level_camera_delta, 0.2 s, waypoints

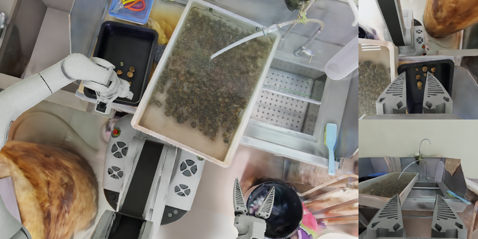R 264 1146 -109, 21 38 90, 97 2 -23, 119. L -223 1204 230, 1 100 4, -95 0 31, 68. Camera 1400, 0 99 11, 100 0 0

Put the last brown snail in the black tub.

R500500500 L496442470501499499531
